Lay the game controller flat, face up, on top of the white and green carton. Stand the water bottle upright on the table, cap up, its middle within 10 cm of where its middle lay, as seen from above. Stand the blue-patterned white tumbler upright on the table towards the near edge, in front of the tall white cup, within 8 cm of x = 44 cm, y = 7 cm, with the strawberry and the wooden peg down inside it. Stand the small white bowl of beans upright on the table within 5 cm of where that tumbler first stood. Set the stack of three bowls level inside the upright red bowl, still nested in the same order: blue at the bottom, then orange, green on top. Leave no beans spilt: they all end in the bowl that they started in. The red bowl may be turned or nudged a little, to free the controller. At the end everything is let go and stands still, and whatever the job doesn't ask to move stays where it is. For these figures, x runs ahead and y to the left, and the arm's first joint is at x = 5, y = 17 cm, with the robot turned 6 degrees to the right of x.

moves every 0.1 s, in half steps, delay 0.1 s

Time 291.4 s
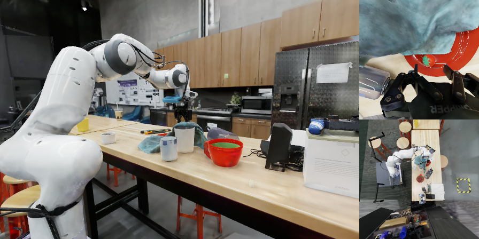C509 R500556501499600498440501580069e438475401

R501568507505504496500
R501548504505504496500
R498526501506504498500
R497512503506502498500
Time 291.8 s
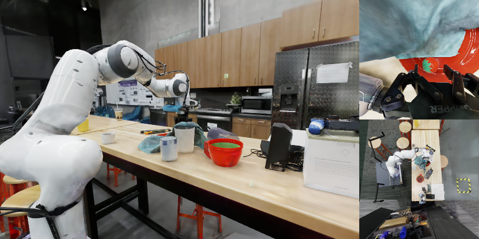C509 R501565502499600497441501580069e439477403

R497504503506502498500
R497502503
R497502503
R497502503
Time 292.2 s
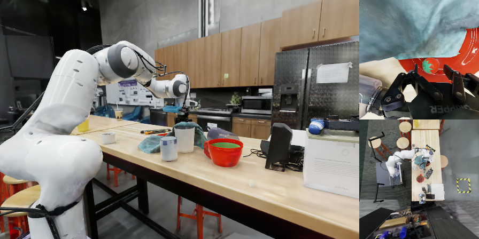C509 R501566502499600498441501581069e439477403

R494502500
R495500497
R493498495
R493494495
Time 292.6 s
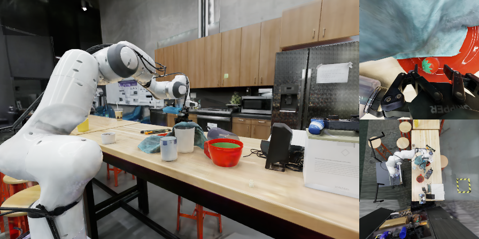C509 R501567502500600500441500581069e438477402

R495494497
R499496498
hold
R504502499
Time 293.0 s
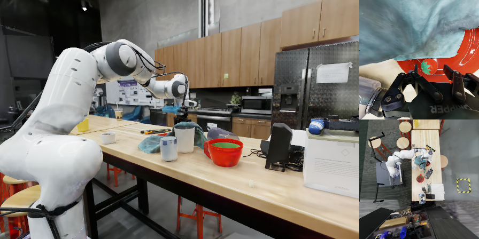C509 R500566502499600500441499581069e438476401

R504504499
R506504500
R506502500
R504502502
R504502502
R503502503499500498460
R503502503499500498460
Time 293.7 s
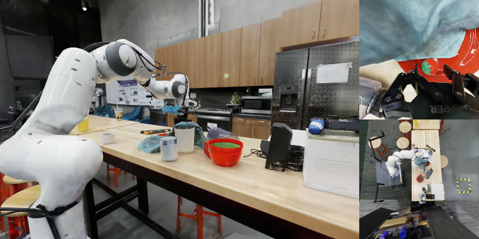C509 R500566502499600500441500581067e438476401

R503502503499500498460
R503502503499500498460
R504502502499500498460
R504502502499500498460
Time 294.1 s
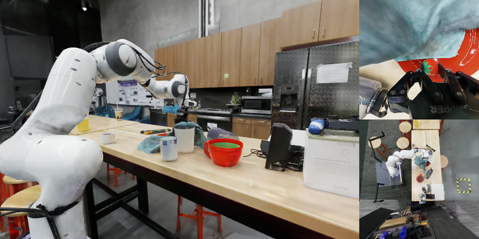C509 R500566502500600500441500581039e438476401

R504502502499500498461
R504502502499500498461
R504502502500500500461
R504502502
hold
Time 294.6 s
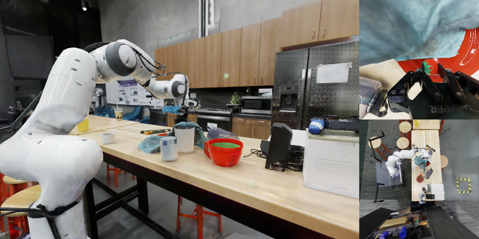C509 R500566502500600500442500581039e438476402

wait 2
R502486499
R502468499
R502436499
R499404496
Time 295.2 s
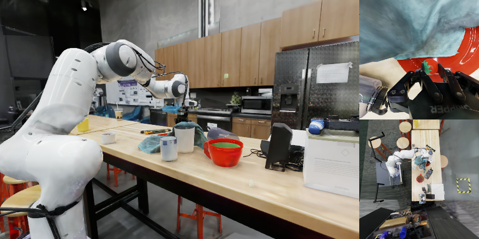C509 R501564503501600501442500581039e438476402

R495388494
R492382491
R490400488
R490420485
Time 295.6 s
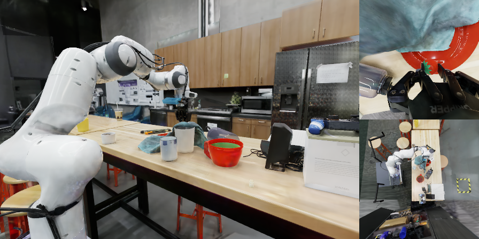C509 R502550504501600501441500581039e438476401

R491450484
R491470484
R491482484
R491484484
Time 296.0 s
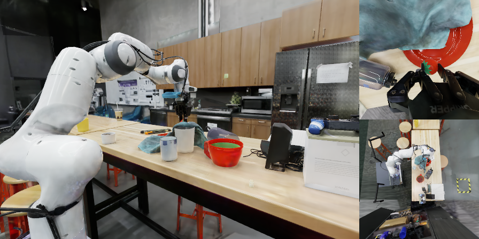C509 R501546504501600501441500581039e438475401

R491484484
R494484487
R494486490
R495490494
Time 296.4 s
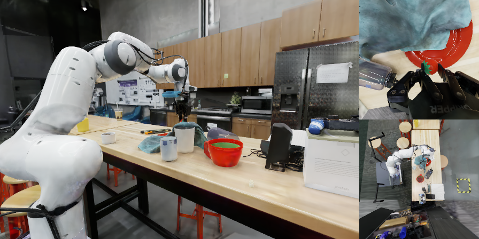C509 R501544502500600500442500581039e438475400

R493496498
R494502500
R496504501
R497506500
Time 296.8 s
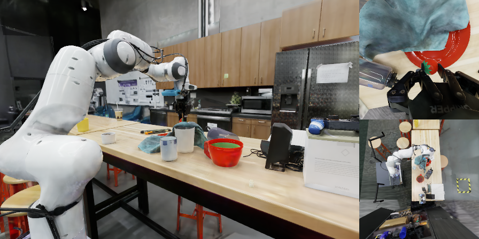C509 R501543502500600500441500581039e438474399

R500506500
R502504499
hold
hold
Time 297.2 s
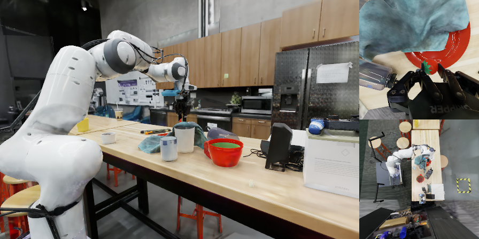C509 R500544502499600500441500581039e438474399

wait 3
R500484500
R500468500
R498438494
R497412487
R491404465
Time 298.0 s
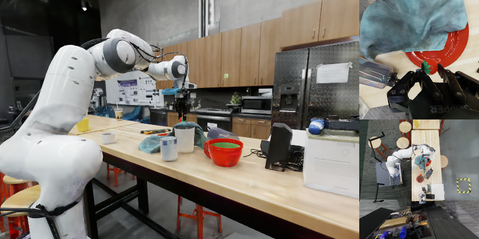C509 R500538501500600500441499581039e438473397

R489408444
R480428412
R473446386
R460460355
